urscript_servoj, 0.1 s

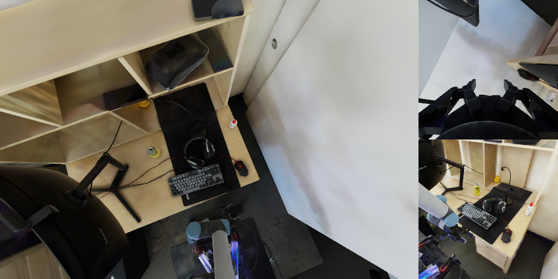R joints -193 -72 137 -40 -201 -6, 304 -170 113, 10 -98 -15, 86 16 -49, 70. Camera 605 -123 1178, 15 -5 -99, -33 -94 0
servoj([-3.3693, -1.2605, 2.3913, -0.7031, -3.5011, -0.1125])
rq_move(45)

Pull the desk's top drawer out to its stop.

servoj([-3.4016, -1.0359, 2.3375, -0.7453, -3.5142, -0.3333])
